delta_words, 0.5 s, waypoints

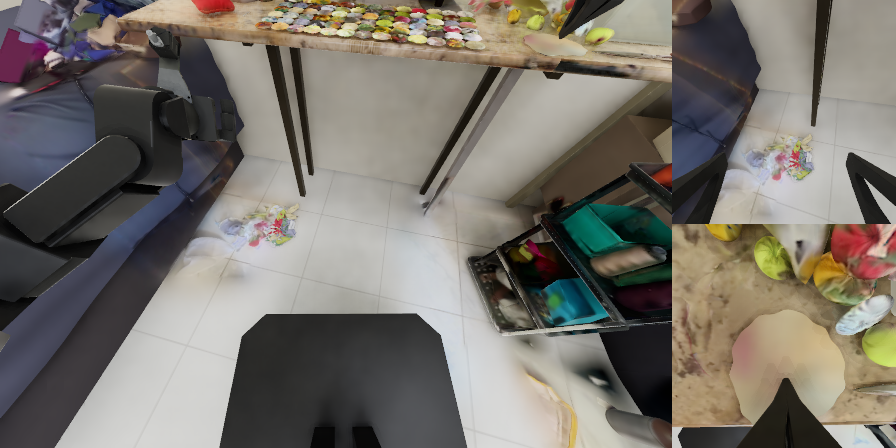R 413 130 484, 7 96 29, 98 -1 -19, 0. L -259 241 388, -11 53 84, 99 14 4, 99. Base. Camera 157, 1 86 51, 100 -1 0

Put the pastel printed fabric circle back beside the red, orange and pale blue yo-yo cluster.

R down 11 away 1 tipaway 0 L right 0 B500500500
